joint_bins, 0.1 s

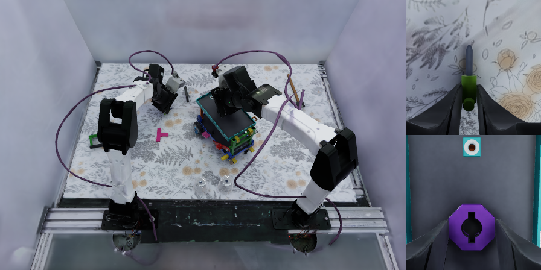R joints 38 96 86 -35 3 4, 359 -33 195, 60 38 -71, 54 -84 0, 42. L joints -10 123 94 -37 13 30, 469 203 28, 35 -29 -89, -67 -74 -2, 12. Camera -194 36 937, 50 1 -86, 0 -100 -1

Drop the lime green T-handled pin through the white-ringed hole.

128 128 128 128 128 128 0 130 131 135 119 134 144 0
